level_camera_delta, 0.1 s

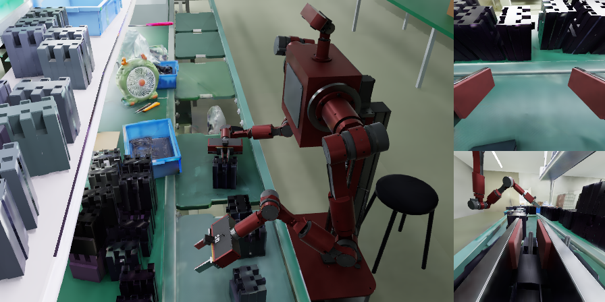R -8 1029 1446, -1 -7 -100, -100 -1 1, 17. L -89 1027 889, -77 63 -7, -9 1 100, 91. Camera 1171, 0 56 83, 100 0 0

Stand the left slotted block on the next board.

R500500500500500500499 L501501501500500500500
